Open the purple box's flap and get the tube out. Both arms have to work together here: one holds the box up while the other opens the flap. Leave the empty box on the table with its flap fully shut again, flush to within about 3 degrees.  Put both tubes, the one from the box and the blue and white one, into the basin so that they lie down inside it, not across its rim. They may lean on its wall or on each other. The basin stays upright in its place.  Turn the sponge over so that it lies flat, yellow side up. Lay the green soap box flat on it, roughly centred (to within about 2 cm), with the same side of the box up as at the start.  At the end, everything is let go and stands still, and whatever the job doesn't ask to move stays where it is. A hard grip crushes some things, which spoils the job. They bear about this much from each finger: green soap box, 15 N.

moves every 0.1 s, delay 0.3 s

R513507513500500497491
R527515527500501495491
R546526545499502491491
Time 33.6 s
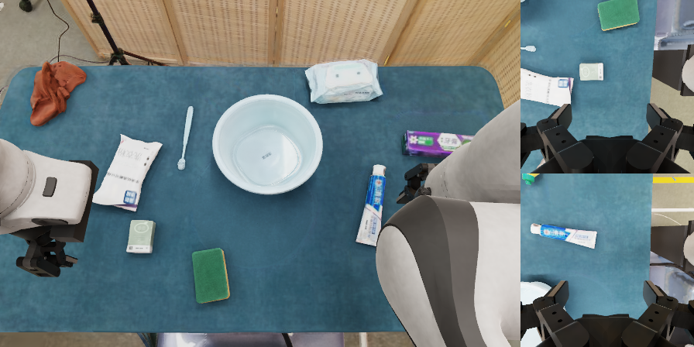C568 R557633276499600499497499400085e555547158 L432634275498600497499497400085e431547159

R561537558497503488500
R570544568495503486500
R573548574493503486500
R573549577493504486500
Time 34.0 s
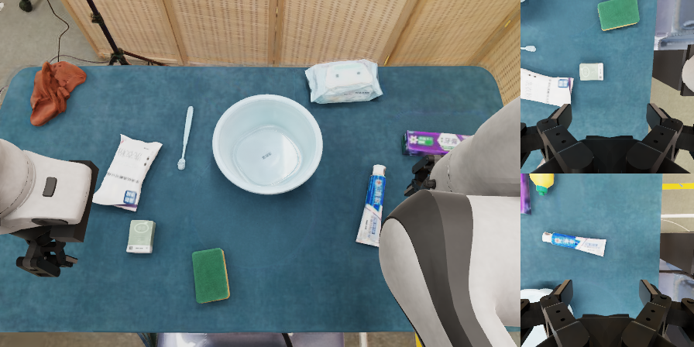C568 R561634281503600503496503400076e555546161 L432634275498600497499497400085e431547159

R572549578494504486500
R572547578495504486500
R571546577496504486500
R570545575497504486500
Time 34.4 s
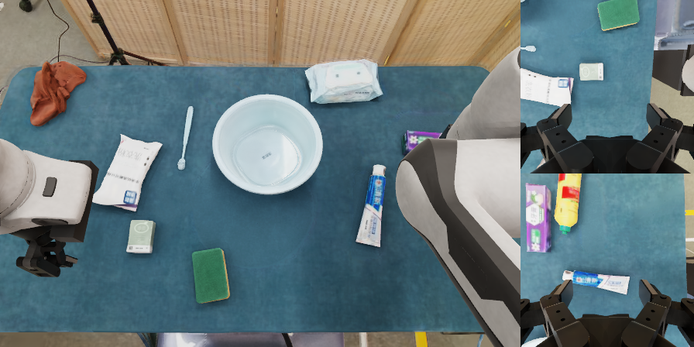C568 R584646301518598501494502400076e556540190 L432634275498600497499497400085e431547159

R570546574498504486500
R564550569498503488500
R559555563498503490500
R547558551499502493500
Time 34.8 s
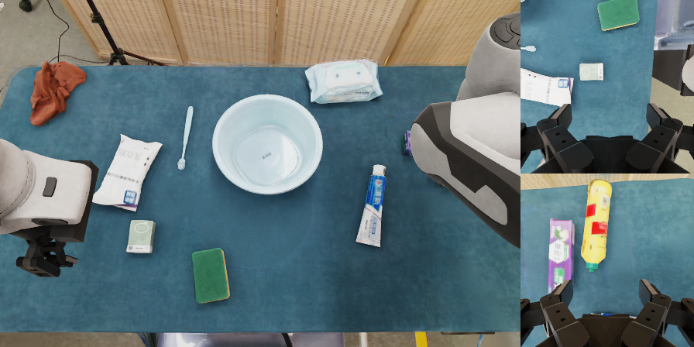C568 R601656319530595498492500400076e561543216 L432634275498600497499497400085e431547159

R538560541499502495500
R528552530500501496500
R522542523500501497500
R515526515
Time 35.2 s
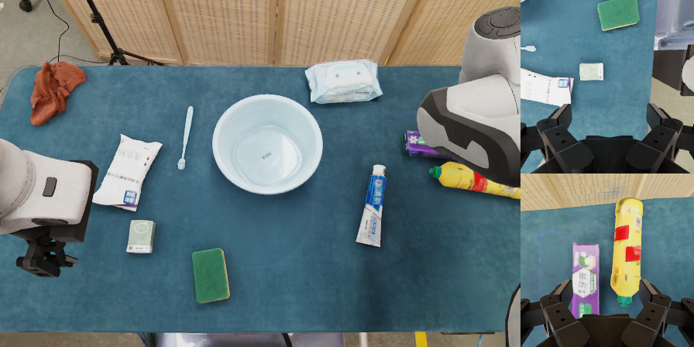C568 R618672337539592495490499401076e568555239 L432634275498600497499497400085e431547159

R511513510
R508505507
R507502504
R506502503
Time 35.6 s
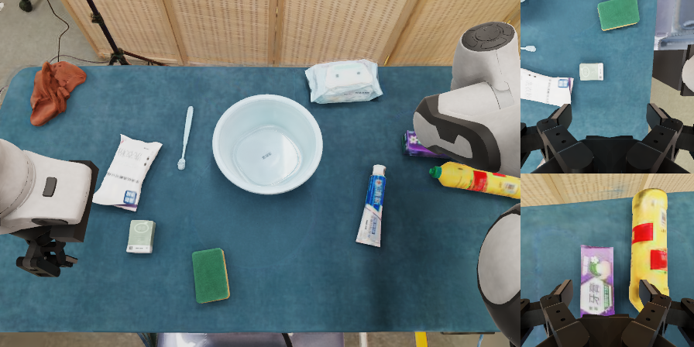C568 R623683342540591495489499401076e571564249 L432634275498600497499497400085e431547159

R506504501
R505504501
R504505501
R502504502
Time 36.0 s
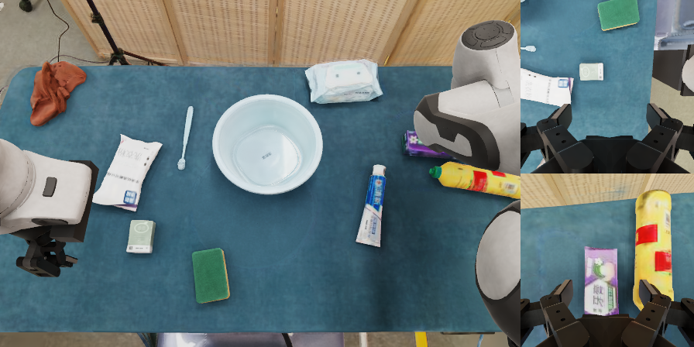C568 R624684344541591495489500401076e571565250 L432634275498600497499497400085e431547159

R501503502
R500501502
hold
hold
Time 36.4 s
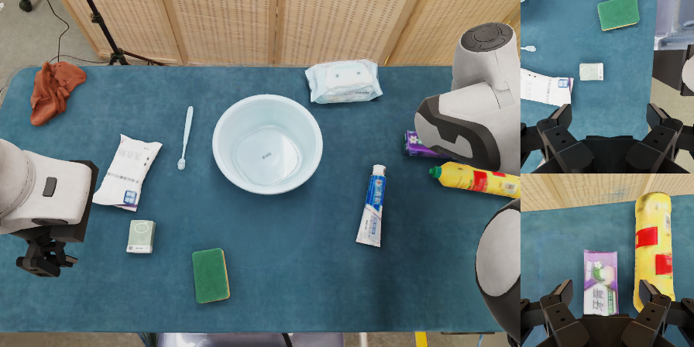C568 R625685344542591495489500401076e571565250 L432634275498600497499497400085e431547159

hold
hold
hold
hold
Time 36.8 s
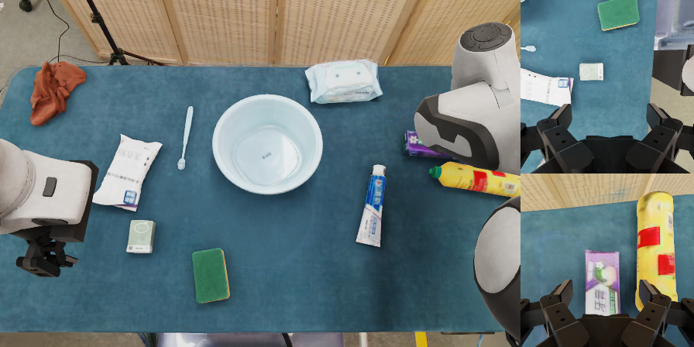C568 R625685344542591495489500401076e571566251 L432634275498600497499497400085e431547159

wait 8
R489504502500499500490
R480508506500498500490
R476519508500498500491
R475529507
R484541504
R492549503
R500547502
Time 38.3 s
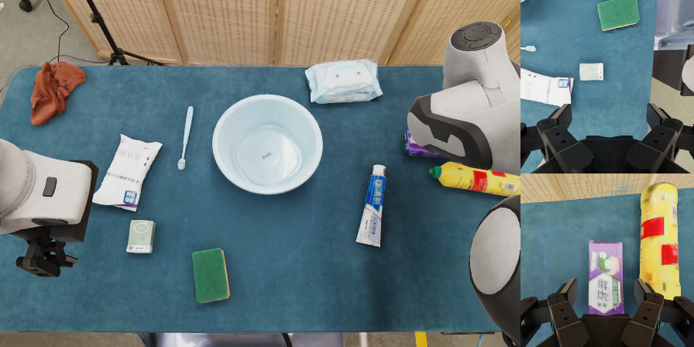C568 R620686346542591496490500400066e571566252 L432634275498600497499497400085e431547159

R504542502
R506527504
R507514506
R507504507
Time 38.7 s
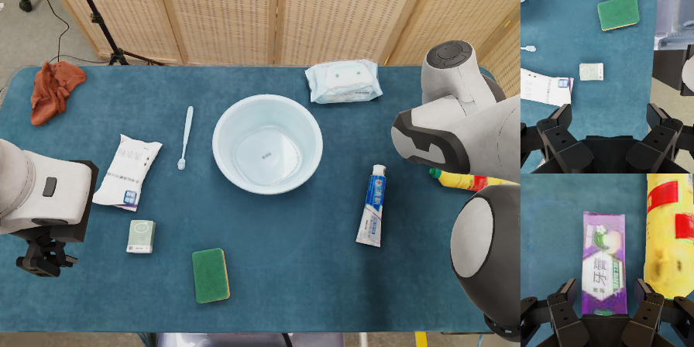C568 R616698346541591495491499400066e570571256 L432634275498600497499497400085e431547159

R507500507
R505500505
R502502503
R500504501500499499460
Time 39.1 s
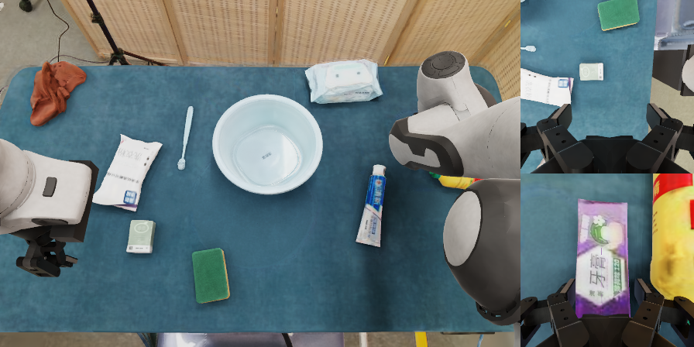C568 R616703346541591495491499400066e570574258 L432634275498600497499497400085e431547159

R499504500500499500460
R499503500500499500460
R500501500500500500470
R500501499500500501470
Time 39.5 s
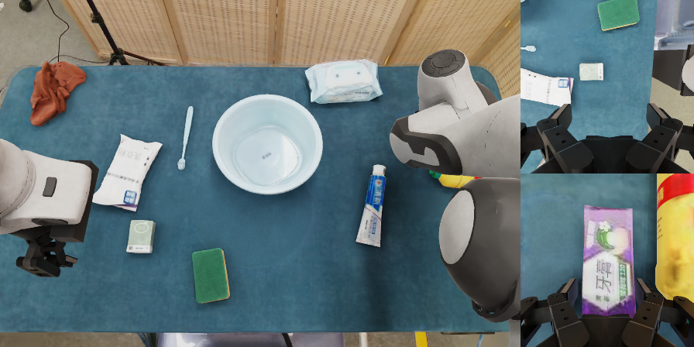C568 R617703347542591496491500400058e570575258 L432634275498600497499497400085e431547159

R500501499500500501470
hold
hold
hold
